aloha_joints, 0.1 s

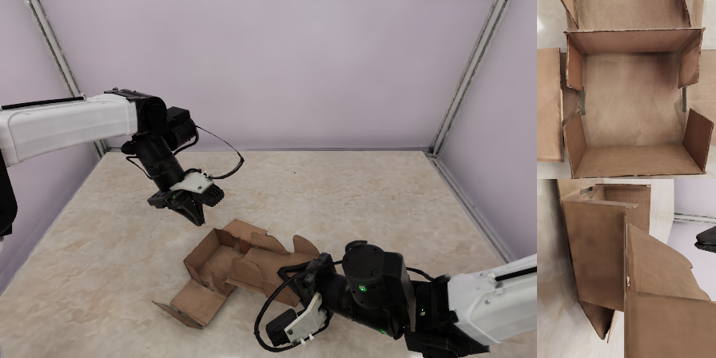R joints 67 93 31 39 14 -88, 199 -26 115, 56 73 -39, 19 34 92, 1. L joints -27 119 103 -77 30 95, 311 149 135, -26 -42 -87, -86 52 1, 0. Camera -86 4 580, 76 0 -65, 0 -100 0
[-0.473, 2.077, 1.801, -1.338, 0.516, 1.651, 0.00, 1.178, 1.624, 0.544, 0.675, 0.239, -1.532, 0.01]

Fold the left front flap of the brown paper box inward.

[-0.478, 2.073, 1.798, -1.336, 0.514, 1.648, 0.00, 1.176, 1.605, 0.553, 0.613, 0.244, -1.526, 0.00]
